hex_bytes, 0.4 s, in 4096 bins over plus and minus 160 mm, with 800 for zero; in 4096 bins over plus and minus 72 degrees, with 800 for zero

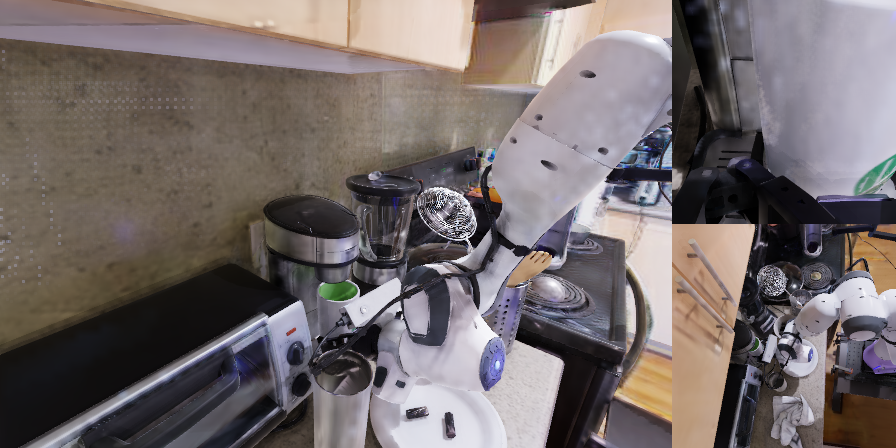R 4 465 568, -61 41 67, 74 0 67, 75. Camera 524, 0 36 93, 100 -1 0

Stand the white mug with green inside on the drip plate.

7FC80080080080080099F
